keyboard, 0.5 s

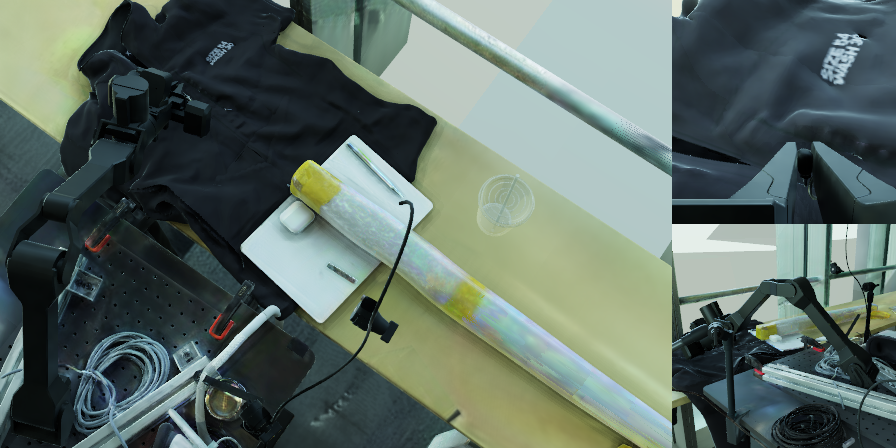R -297 1352 659, 28 54 79, 94 0 -33, 6. Camera 1405, 0 96 28, 100 0 0

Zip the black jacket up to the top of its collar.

> a21 r2 w16 q3 x6
